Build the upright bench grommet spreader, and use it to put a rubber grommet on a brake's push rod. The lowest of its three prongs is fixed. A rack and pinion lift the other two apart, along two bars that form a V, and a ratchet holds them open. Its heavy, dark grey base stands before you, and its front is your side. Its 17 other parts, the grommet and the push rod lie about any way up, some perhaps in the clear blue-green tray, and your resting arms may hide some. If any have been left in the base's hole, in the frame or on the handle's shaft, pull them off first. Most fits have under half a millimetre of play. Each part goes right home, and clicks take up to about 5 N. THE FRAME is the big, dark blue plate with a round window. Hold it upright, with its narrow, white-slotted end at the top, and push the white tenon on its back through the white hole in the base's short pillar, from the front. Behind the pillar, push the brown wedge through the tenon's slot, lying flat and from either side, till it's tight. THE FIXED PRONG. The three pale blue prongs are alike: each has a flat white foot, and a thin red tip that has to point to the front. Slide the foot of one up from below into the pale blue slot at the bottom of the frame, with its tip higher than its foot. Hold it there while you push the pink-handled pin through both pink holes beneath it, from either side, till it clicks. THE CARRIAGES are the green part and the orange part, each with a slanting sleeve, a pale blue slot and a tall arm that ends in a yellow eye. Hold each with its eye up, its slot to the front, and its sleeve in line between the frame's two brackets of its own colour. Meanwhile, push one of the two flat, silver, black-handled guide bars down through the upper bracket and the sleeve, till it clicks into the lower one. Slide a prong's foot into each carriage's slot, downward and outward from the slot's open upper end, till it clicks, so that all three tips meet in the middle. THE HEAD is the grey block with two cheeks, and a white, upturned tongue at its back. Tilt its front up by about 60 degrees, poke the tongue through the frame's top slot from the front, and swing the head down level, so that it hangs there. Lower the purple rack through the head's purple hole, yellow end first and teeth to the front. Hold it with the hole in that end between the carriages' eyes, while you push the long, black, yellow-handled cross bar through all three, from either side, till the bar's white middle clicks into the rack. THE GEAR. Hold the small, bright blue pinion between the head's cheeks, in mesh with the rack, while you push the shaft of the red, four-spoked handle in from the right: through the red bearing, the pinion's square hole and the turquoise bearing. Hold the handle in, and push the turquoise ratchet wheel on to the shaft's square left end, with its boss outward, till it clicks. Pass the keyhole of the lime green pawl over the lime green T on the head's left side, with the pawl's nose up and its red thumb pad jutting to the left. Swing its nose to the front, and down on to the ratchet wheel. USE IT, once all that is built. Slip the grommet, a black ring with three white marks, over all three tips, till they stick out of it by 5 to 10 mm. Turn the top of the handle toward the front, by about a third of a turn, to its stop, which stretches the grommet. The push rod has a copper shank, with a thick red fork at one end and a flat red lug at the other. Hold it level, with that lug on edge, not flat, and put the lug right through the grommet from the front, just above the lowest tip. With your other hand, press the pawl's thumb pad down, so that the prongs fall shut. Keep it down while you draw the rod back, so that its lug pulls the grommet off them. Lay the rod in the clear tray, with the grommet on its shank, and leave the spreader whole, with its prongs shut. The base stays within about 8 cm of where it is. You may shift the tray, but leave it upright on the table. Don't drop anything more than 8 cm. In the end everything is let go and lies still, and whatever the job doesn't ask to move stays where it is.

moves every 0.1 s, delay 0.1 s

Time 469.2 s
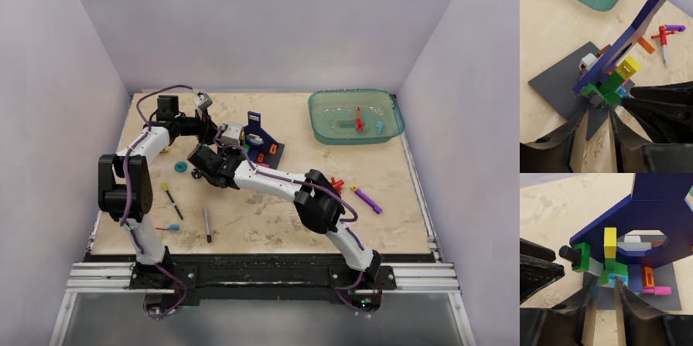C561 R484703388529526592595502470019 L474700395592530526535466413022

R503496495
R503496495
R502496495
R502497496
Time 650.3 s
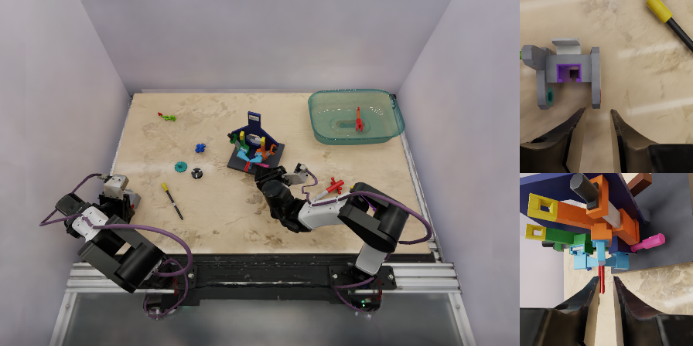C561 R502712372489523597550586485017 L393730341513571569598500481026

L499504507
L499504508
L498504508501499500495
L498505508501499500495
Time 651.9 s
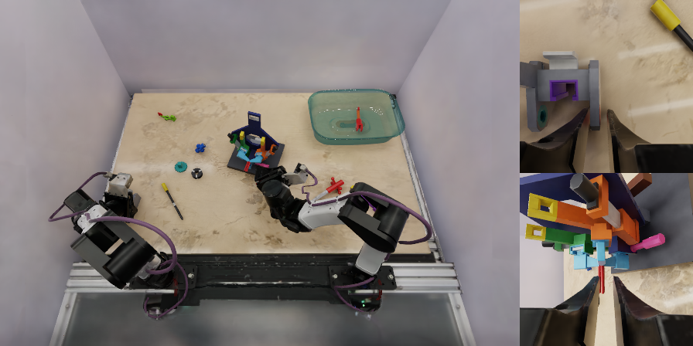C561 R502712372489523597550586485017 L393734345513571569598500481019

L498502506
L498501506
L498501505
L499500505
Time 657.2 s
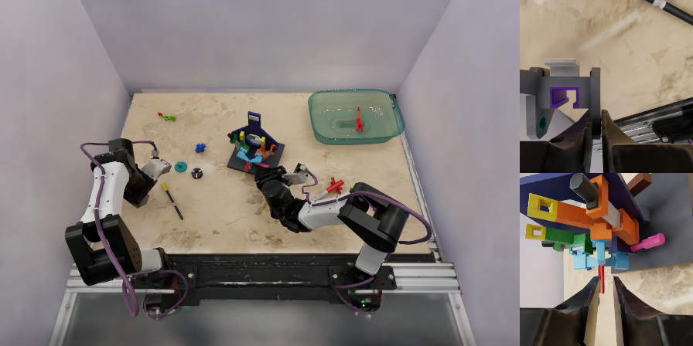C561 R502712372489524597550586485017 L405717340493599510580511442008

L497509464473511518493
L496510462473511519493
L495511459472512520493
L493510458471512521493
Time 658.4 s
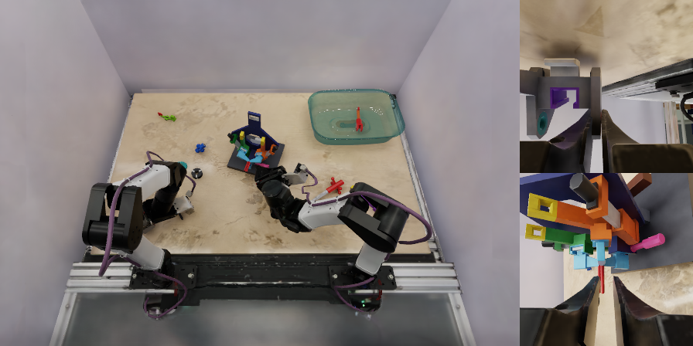C561 R502712372489524597550585485017 L407728325455585472553500415008

L489502489494503508493
L489501487493503508493
L490501487493503508493
L490501487493503508493
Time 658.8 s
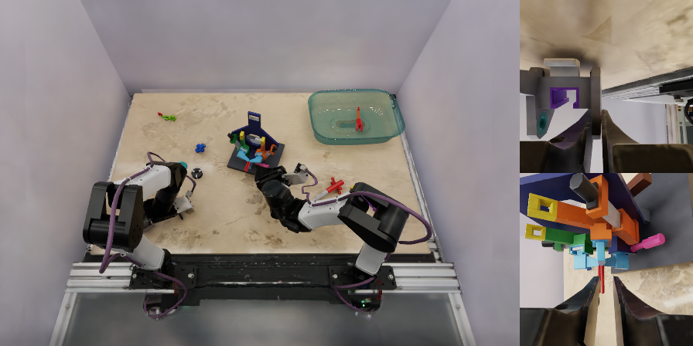C561 R502712372489524597550585485017 L407729325454585474553502415008

L491501487493503507493
L491501487493503507493
L491501487493502507515
L493501488493502505515
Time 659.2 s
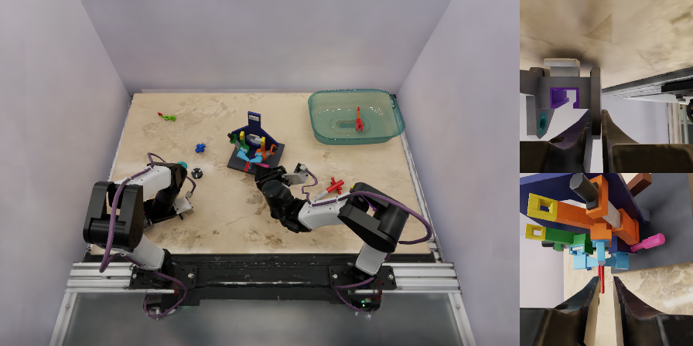C561 R502712372489524597550585485017 L406729325451583473551503414008

L496500491495501503514
L498498496498501502500
L499497499
L499497499
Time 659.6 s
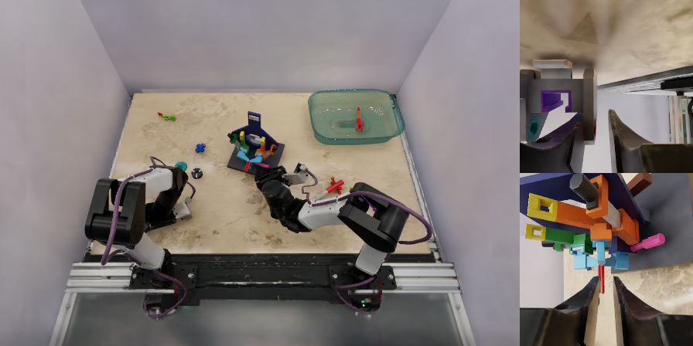C561 R502712372489524597550585485017 L404730322448580470550501414022

L500498499
L503494500
L506489502
L508486503
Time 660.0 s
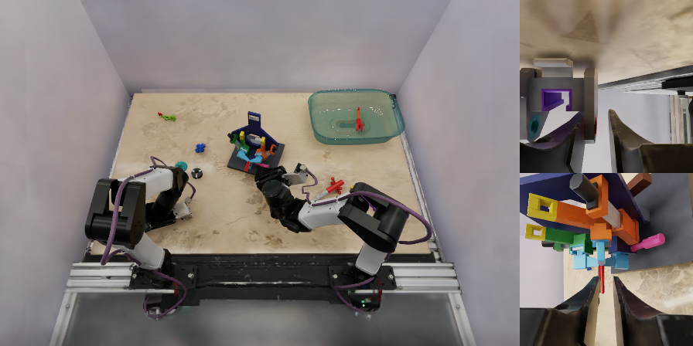C561 R502712372489524597550585485017 L405729322447580470550501413022

L510483506
L511482508
L512481508501498498500
L511481506501498497500
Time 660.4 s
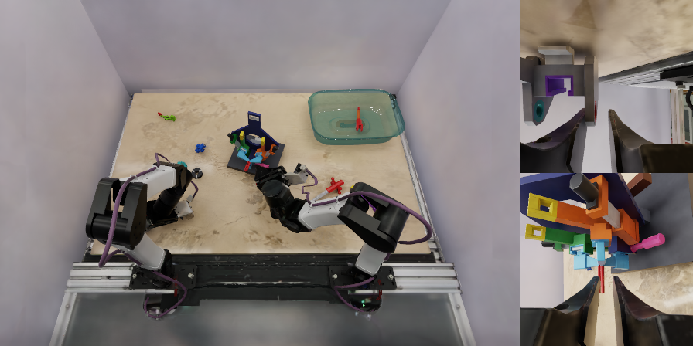C561 R502712372489524597550585485017 L406726324445579471548501413022

L510481505501497496500
L509482507502497489500
L508482511503496483500
L505483515506496477500
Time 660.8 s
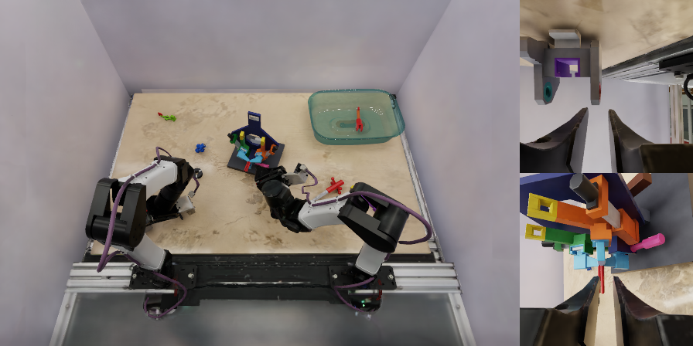C561 R502712372489524597550585485017 L408721326447580471549501413022

L501485516506497474500
L499488516507501472521
L499489517508504471521
L498489517511506471531
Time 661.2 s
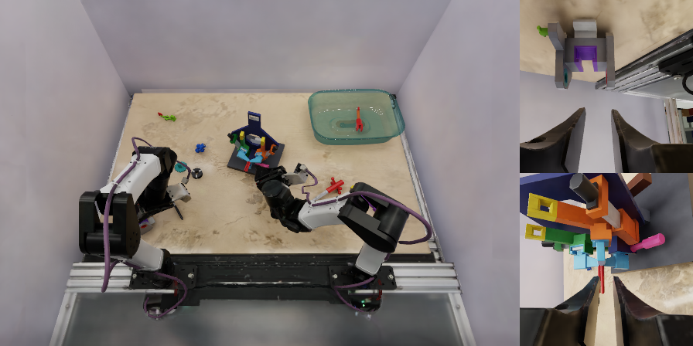C561 R502712372489524597550585485017 L407717329465590475554497416035

L497488517513507471517
L496489514515507472528
L495489512516508472518
L496491508517507472522
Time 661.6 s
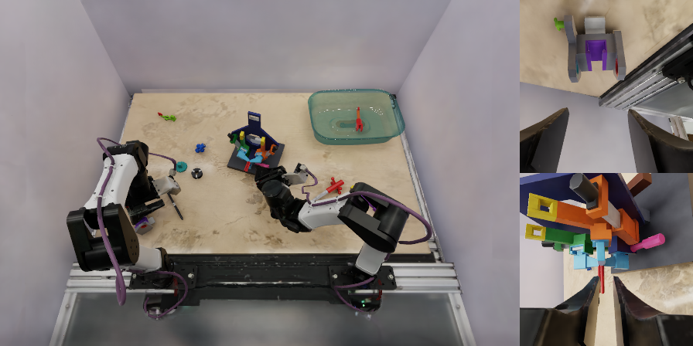C561 R502712372489524597550585485017 L403715331487598483553493416069

L497492505518507472511
L499494503519507473507
L501495501521506474500
L504500502523505476500
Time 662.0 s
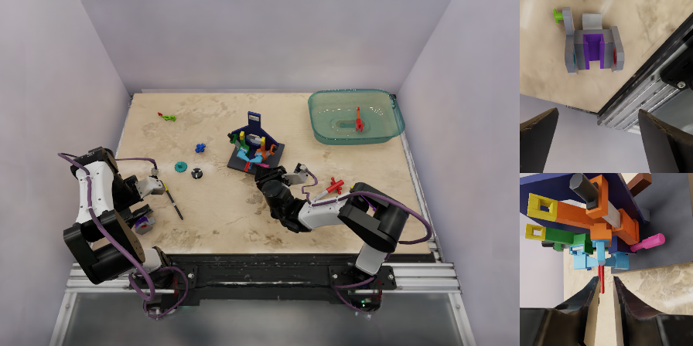C561 R502712372489524597550585485017 L399714328509599494553490416085

L507504502525504477500
L511512505522504482500
L513515510518505486500
L511515516516505491500
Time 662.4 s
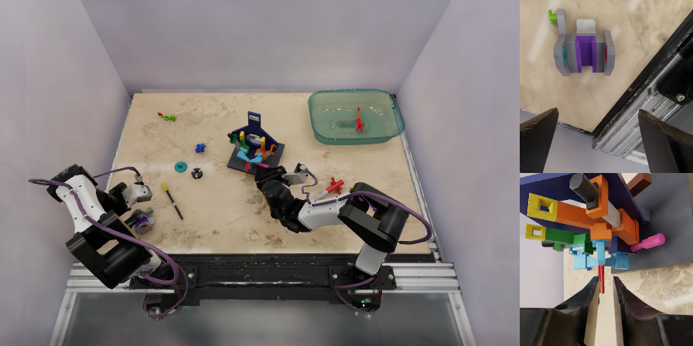C561 R502712372489524597550585485017 L398717323527596508553492416085

L507512519515503494500
L503507519513502496500
L501504517512501498500
L500504516511500498500
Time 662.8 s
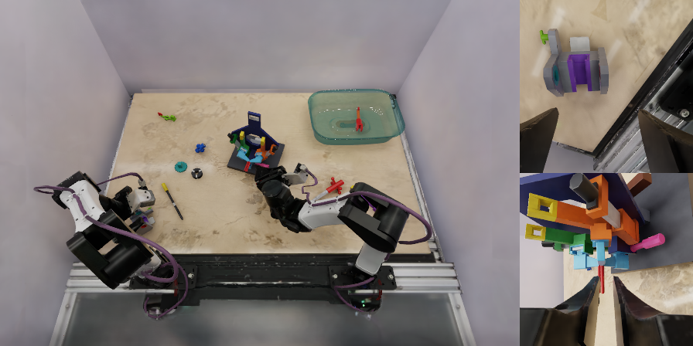C561 R502712372489524597550585485017 L401721324532594511550494414085

L502506515509500498500
L502507514509500498500
L502507515509500498500
L502505514509500498500
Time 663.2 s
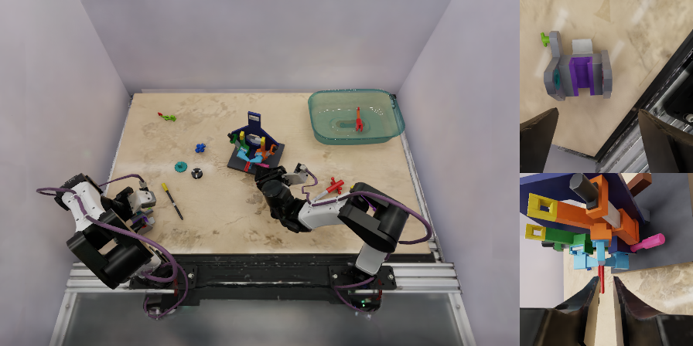C561 R502712372489524597550585485017 L401724324532594513550495413085

L501501514509500498500
L501499514508500497500
L502498514508500497500
L502498513508499497500
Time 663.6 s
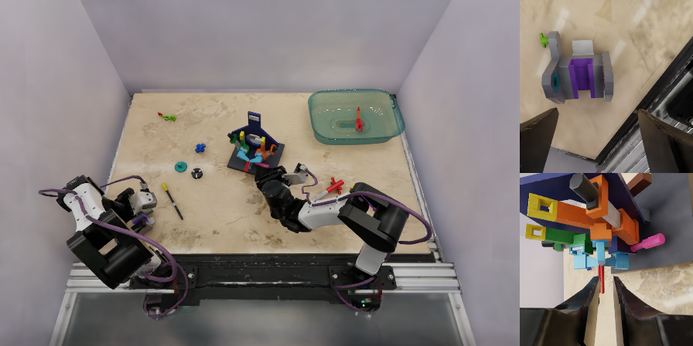C561 R502712372489524597550585485017 L401725325531594513550496413085

L502498514508499497500
L502498512507500497500
L502498509505500498500
L501499506503500498500
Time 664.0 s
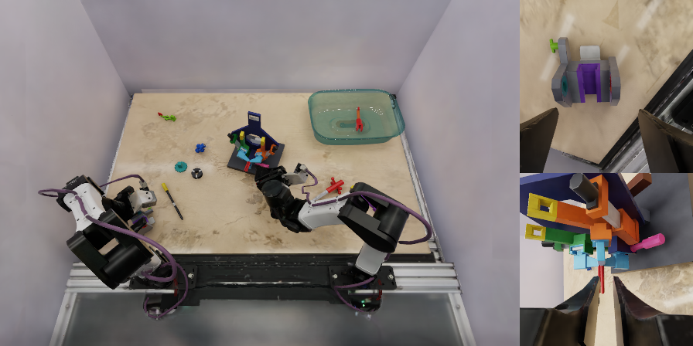C561 R502712372489524597550585485017 L401725327533593518550499413085

L500499503
hold
hold
hold
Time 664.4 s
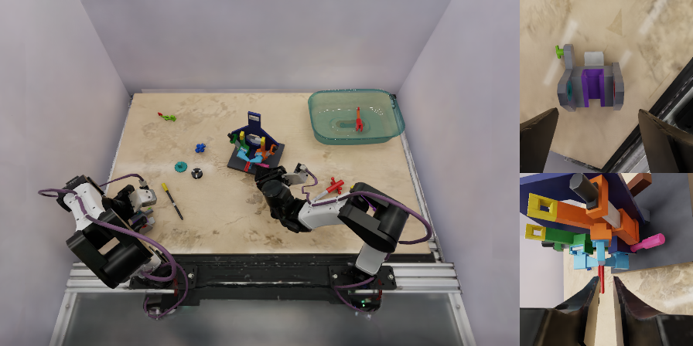C561 R502712372489524597550585485017 L402725328534592520550500413085

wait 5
L500502501
L501506503
L501508503
L502510503
L504511502500499501500
L506513501
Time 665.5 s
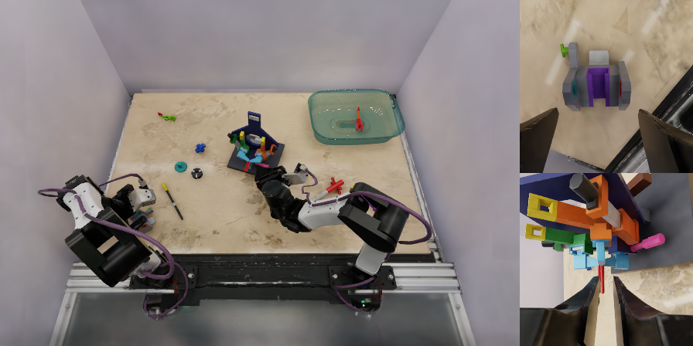C561 R502712372489524597550585485017 L401726329533592521550502413085

L508514500
L508513500
L508513501498498499500
L508514500
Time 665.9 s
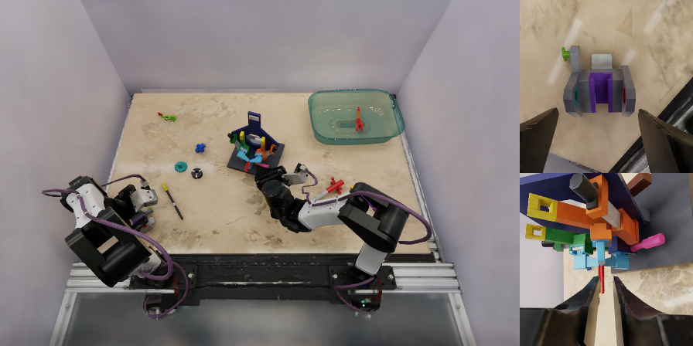C561 R502712372489524597550585485017 L401728330533592521550503413085

L508515500498498498500
L509515499
L509514499499499499496
L510514500
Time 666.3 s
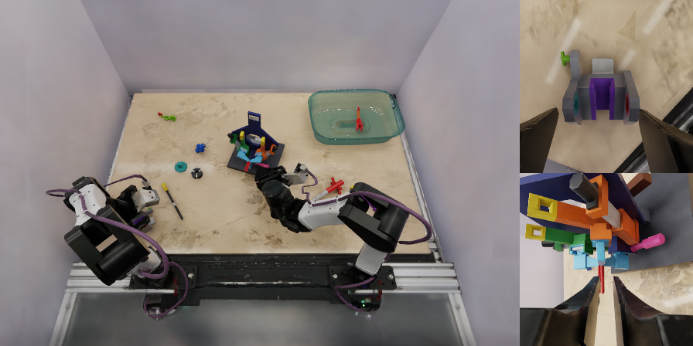C561 R502712372489524597550585485017 L402730331533592521551502414085

L510514500
L509514501
L509513500
L509513500
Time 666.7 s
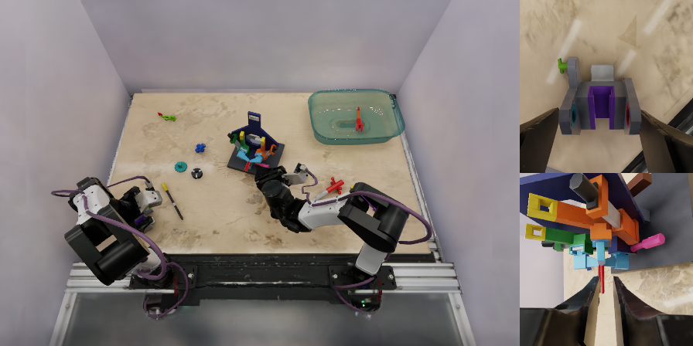C561 R502712372489524597550585485017 L403733331532592522551502414081

L509513499
L509512499
L509512499
L509511499
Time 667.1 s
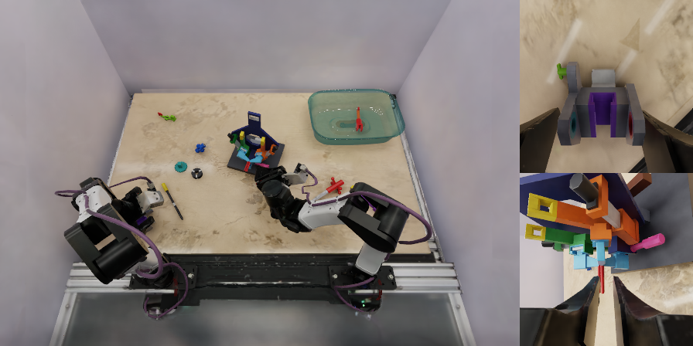C561 R502712372489524597550585485017 L403735332532592522551503414081

L509511499
L509511498498499498500
L509510497498499498500
L509508497
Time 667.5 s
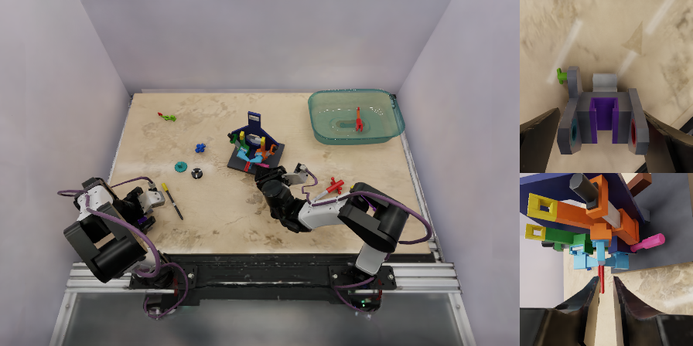C561 R502712372489524597550585485017 L403736333532592522551503414081

L509507497
L509506497
L508506496
L507505496
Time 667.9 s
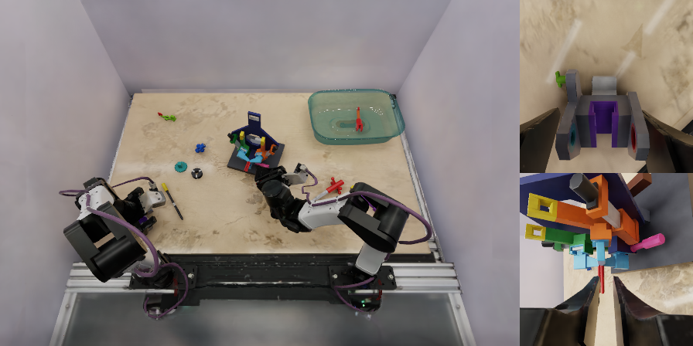C561 R502712372489524597550585485017 L404737332532592521551502414081

L504503498
L502501500
hold
hold
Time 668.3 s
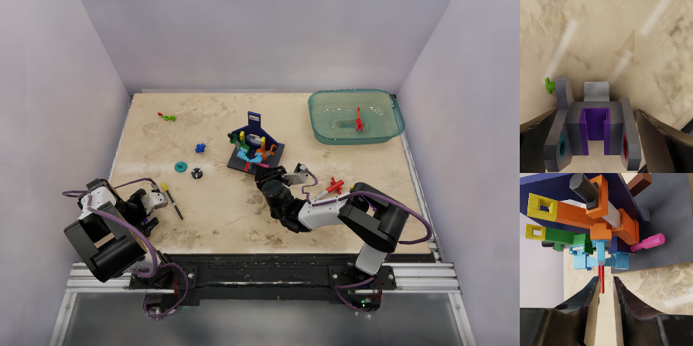C561 R502712372489524597550585485017 L405738332533592520552500414081

hold
hold
L500500500500500500460
L500500500500500500460
L500500500500500500460
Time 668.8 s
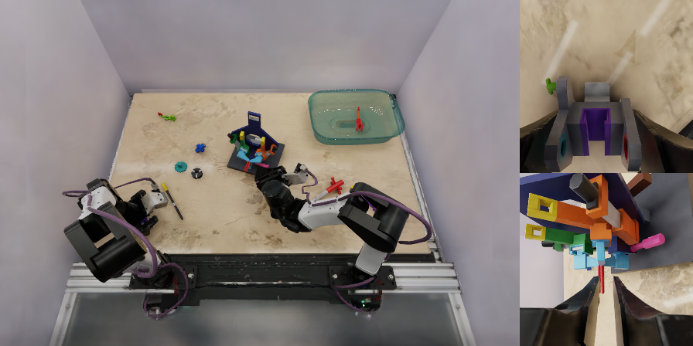C561 R502712372489524597550585485017 L406738332533592520552500414065

L500500500500500500460
L500500500500500500460
L500500500500500500460
L500494500
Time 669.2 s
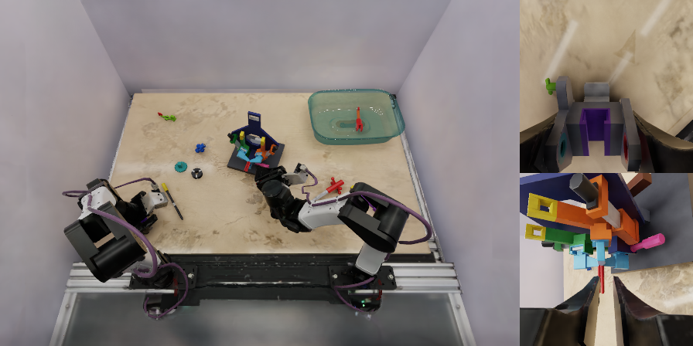C561 R502712372489524597550585485017 L406738332533592520552500414060

L500489500
L500483500
L500478500
L498479503
L497483504
L498488503
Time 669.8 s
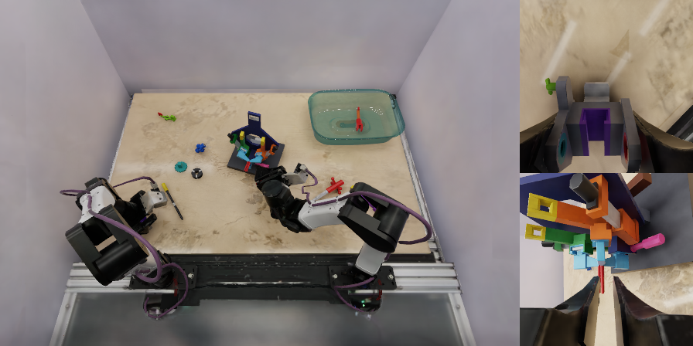C561 R502712372489524597550585485017 L406735331534592520552499414060

L498491502
L497491504
L497492504
L498494503
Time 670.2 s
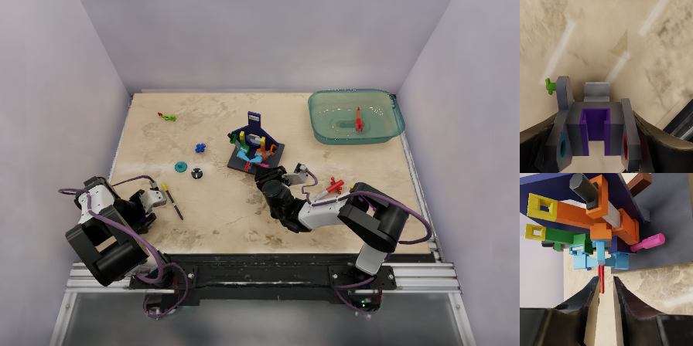C561 R502712372489524597550585485017 L406733331534592520552499414060

L499497501
hold
hold
hold
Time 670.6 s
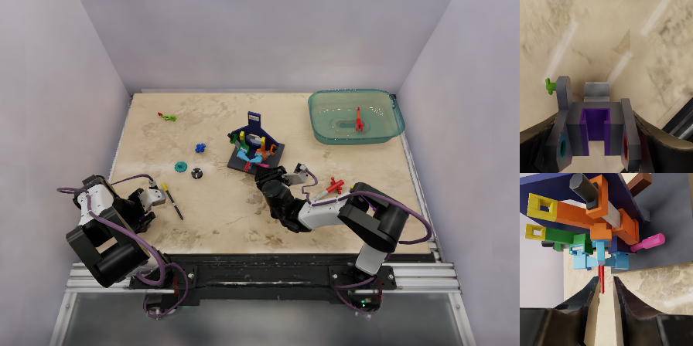C561 R502712372489524597550585485017 L406732332533592520552500414060

hold
R503495494 L501490502
R506490488499499500500 L502480503499499501490
R516477490499498499500 L511468510497497503490
R523463495499497500500 L521462514493495504490
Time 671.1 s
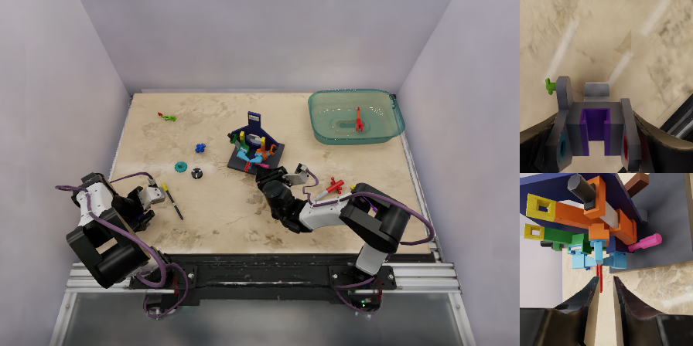C561 R503712371489524596550585485017 L406729333533592521552501414060

R528454504500496502500 L532460517491492506490
R532455512500495501500 L535461516489487508490
R527465516501494501500 L535462517491481509490
R516471515503491502500 L534461520493478510490
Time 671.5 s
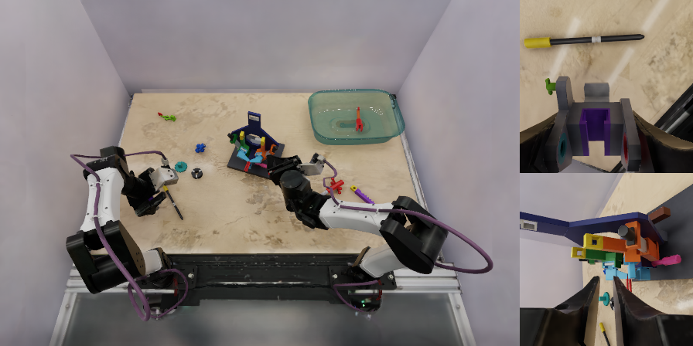C561 R512694373486519597544589488017 L418715342529594518550501414060

R503484508502491501500 L528467521497477509490
R496492503501492500500 L523474521498477508490
R493493499501494500500 L518481520499478507490
R494492499501496500500 L518483522501479506490
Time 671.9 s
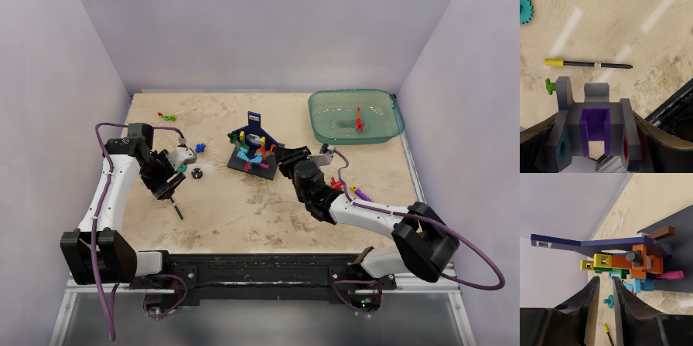C561 R516691377482519597543590491017 L430703349522596520561502421060

R496492499501497500500 L520481526504481505490
R497492500 L521481528505482505490
R498492500 L512487523504486505490
R499492501 L514488524505486504490
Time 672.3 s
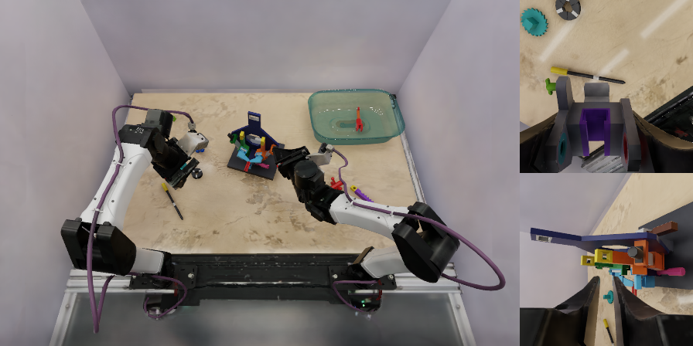C561 R515691376479519596544590492017 L440696355518595524570505429060

R500493501 L516488524506486503490
R500495502 L524484529508485502490
R501498501 L519487526508488502490
L519488526508487501490
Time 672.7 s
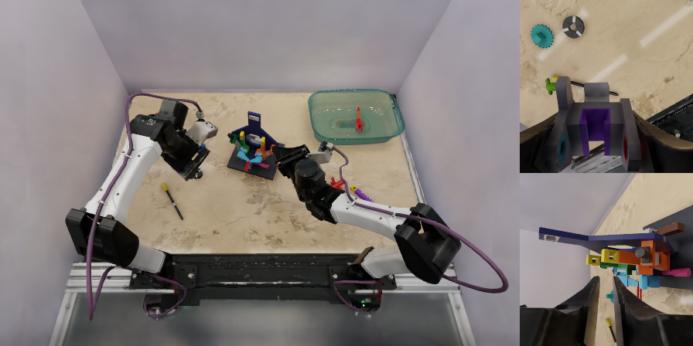C561 R514689376478518596543590493017 L448692359516595528576506435060

L521488527509486501490
L529484532511486500490
L522488528510488501490
L523488528510488499490
